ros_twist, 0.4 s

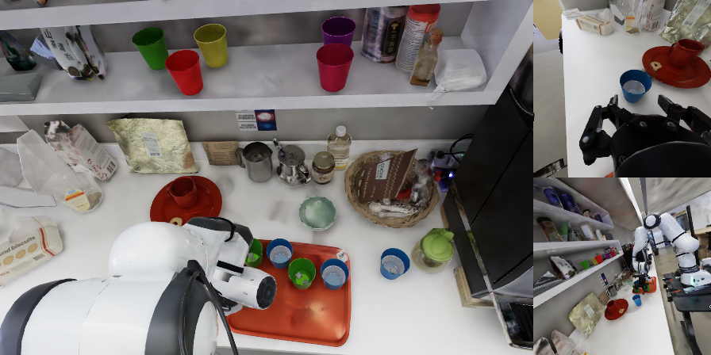R 460 135 83, 35 72 -60, 90 -43 0, 87. Camera 138 -199 1029, 56 12 -82, 7 -99 -11

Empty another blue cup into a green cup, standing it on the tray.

twist: {linear: {x: 0.034, y: 0.078, z: -0.044}, angular: {x: 0.00, y: 0.00, z: 0.00}}
gripper: {position: 0.088}
